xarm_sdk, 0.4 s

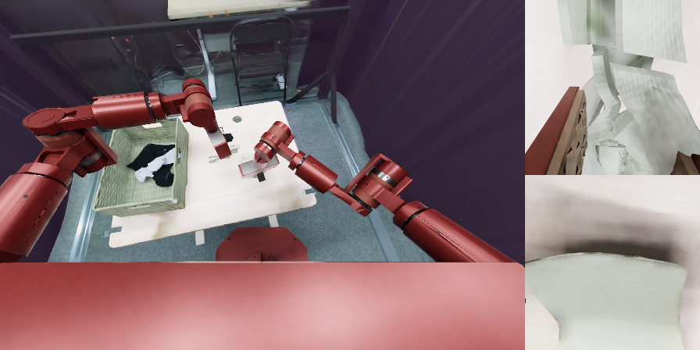R 427 23 18, 28 10 -96, -37 93 -1, 69. L 462 150 115, 3 -4 -100, -88 -47 0, 21. Base. Head 0 64. Camera 80 -2 701, 44 0 -90, 0 -100 0
right.set_servo_cartesian([427.0, 23.0, 18.2, -179.7, 17.1, -158.2])
right.set_gripper_position(794)
left.set_servo_cartesian([462.3, 150.4, 114.8, -179.8, -3.0, -61.9])
left.set_gripper_position(241)
base.move(0.0, 0.0, 0.0)
head.move(0.0, 64.2)

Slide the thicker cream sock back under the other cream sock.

right.set_servo_cartesian([421.6, 22.9, 35.5, -179.7, 17.0, -158.1])
right.set_gripper_position(789)
left.set_servo_cartesian([462.1, 150.2, 114.5, -179.8, -3.1, -61.8])
left.set_gripper_position(0)
base.move(0.0, -0.1, 0.0)
